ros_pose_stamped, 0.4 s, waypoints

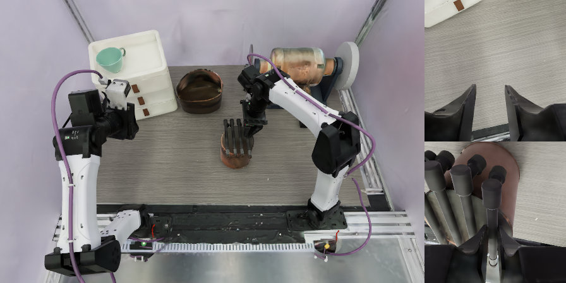R 284 -85 146, 7 19 -98, 0 -98 -19, 11. L 248 287 284, 73 -20 -65, -26 -97 0, 32. Camera -175 30 909, 49 2 -87, -4 -100 -4
right_pose: {position: {x: 0.2838, y: -0.0847, z: 0.1464}, orientation: {x: -0.995, y: 0.005, z: -0.034, w: 0.096}}
right_gripper: {position: 0.0110}
left_pose: {position: {x: 0.2482, y: 0.2868, z: 0.2842}, orientation: {x: 0.901, y: -0.117, z: 0.413, w: 0.056}}
left_gripper: {position: 0.0318}

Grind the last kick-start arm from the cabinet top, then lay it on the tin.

right_gripper: {position: 0.0231}
left_pose: {position: {x: 0.2479, y: 0.2867, z: 0.2841}, orientation: {x: 0.901, y: -0.118, z: 0.413, w: 0.057}}
left_gripper: {position: 0.0324}
